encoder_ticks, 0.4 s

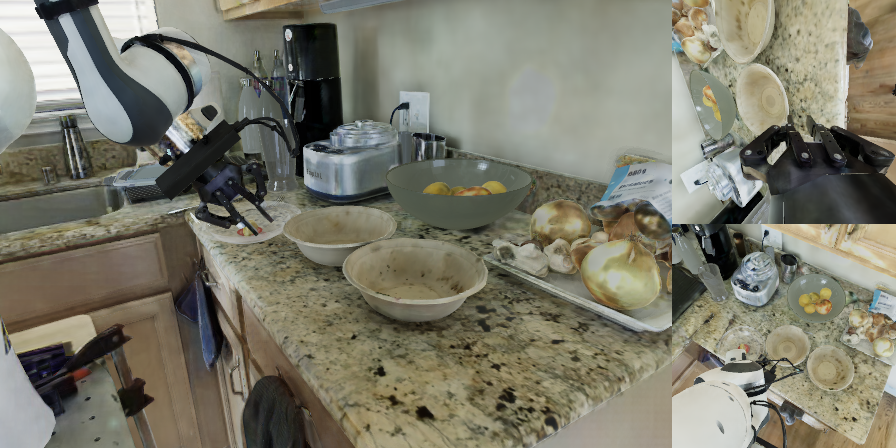R joints 81 5 -50 -151 -91 158 44, 409 206 86, 56 -17 -81, -78 21 -58, 29. Camera 108 -485 360, 52 78 -36, 82 -57 -5
2970,2107,1483,327,1018,3844,2547,29

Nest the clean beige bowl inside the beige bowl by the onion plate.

2958,2177,1520,369,969,3807,2679,30
